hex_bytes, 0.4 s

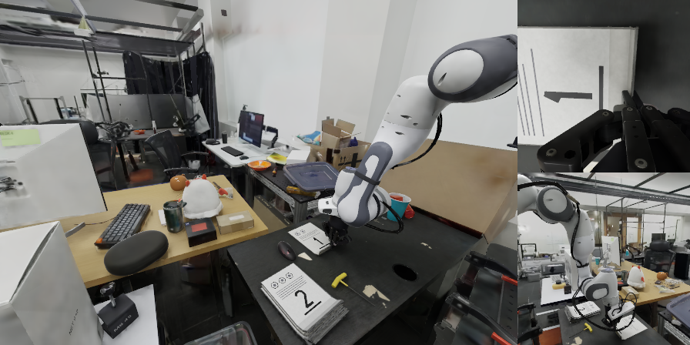R 302 587 690, -6 99 9, 54 11 -83, 3. Camera 615, 0 36 93, 100 0 0

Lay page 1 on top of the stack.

7FA6CD3B57F27FE804FFF
